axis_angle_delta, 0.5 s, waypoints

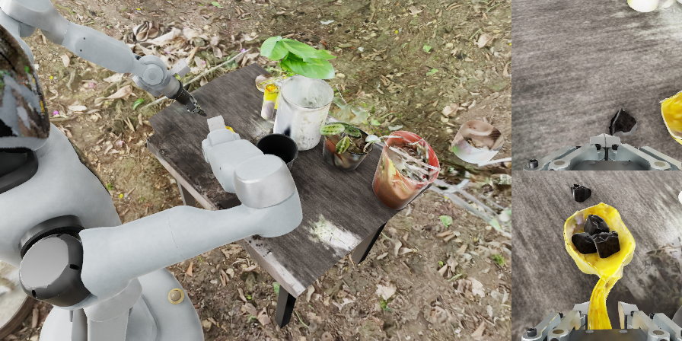R 497 113 84, 35 46 -82, 90 -40 16, 28. L 538 353 46, 49 -10 -86, -12 -99 4, 0. Camera 118 -563 1048, 34 48 -81, 82 -58 0

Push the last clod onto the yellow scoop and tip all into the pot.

right position: 0.3 0.1 0.3; rotation: -0.26 -0.44 0.86 1.0; gripper: 0.0
left position: -0.2 0.4 -0.3; rotation: -0.29 0.51 0.81 0.4
